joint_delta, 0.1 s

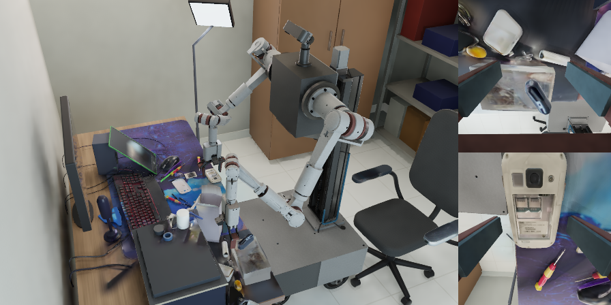R joints 137 -86 -134 -90 34 124 -45, 377 -137 10, 1 -10 -99, 100 9 0, 78. L joints -115 -85 103 -113 -12 133 -18, 484 407 110, 5 1 -100, 0 -100 -1, 78. Camera 867 1476 1287, -28 -78 -56, -94 34 0

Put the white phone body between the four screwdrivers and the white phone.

R496502497504499493498469
